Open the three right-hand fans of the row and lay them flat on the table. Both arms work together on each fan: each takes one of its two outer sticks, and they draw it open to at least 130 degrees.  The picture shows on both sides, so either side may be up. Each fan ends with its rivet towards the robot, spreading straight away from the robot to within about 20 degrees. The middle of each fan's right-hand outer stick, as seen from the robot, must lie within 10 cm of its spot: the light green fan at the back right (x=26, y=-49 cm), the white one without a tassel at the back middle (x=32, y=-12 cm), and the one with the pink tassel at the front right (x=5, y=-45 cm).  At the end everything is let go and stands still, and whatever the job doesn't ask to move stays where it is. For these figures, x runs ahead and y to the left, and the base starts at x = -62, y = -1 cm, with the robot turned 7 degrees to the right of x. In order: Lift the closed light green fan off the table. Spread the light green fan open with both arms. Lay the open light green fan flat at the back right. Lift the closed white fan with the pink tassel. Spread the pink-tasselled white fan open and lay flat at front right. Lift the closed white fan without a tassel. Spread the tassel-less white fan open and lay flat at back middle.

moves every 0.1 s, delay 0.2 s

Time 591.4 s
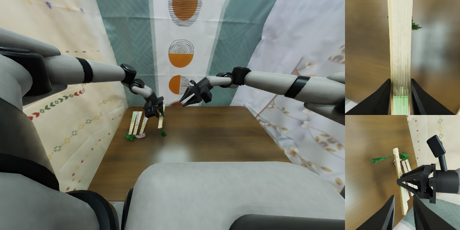C545 R513570336423561478436428526023e608530287 L492593339543588481410541489025e438513287

L525460479491496483490
L521467483494497487490
L514475487497498493490
L507486493499499497490
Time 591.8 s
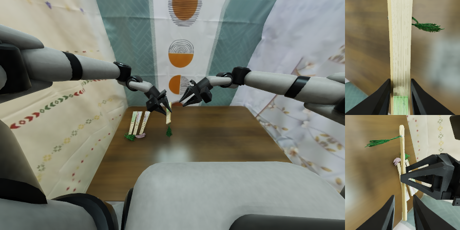C545 R513570336423561478436428526023e608530287 L502579332562574475422558479025e437509283

L503493498
hold
hold
hold
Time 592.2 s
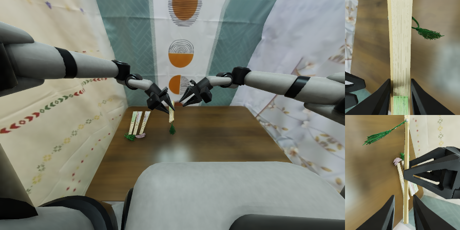C545 R513570336423561478436428526023e608530287 L504576330564572474423560478025e436507281

hold
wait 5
R492507509
R487514517
R488513514
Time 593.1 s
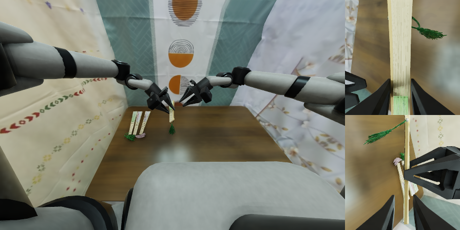C545 R513570337423560479436428526023e608531287 L504576330564572475423560478025e436507281

R490510511
R491508512
R491508512
R492508507
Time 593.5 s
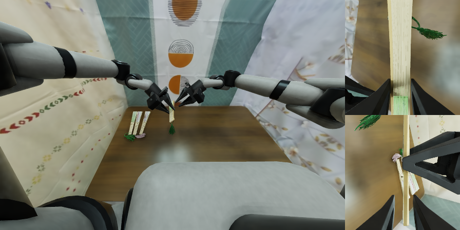C545 R509575342423560479436428526023e604536292 L504576330564572475423560478025e436507281

R495504506
R497502505
R497502505
R497503505
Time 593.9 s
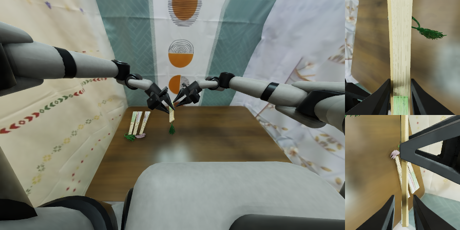C545 R506578345423560478436428526023e601539295 L504576330564572475423560478025e436507281

R497503504
R498502504
R499501503
R499501502
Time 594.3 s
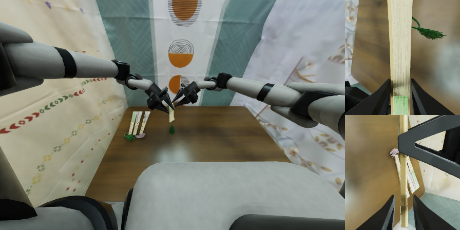C545 R505579347423560478436428526023e599540297 L504576330564572475423560478025e436507281

R499501503
R499500502
hold
R501499500500499500477
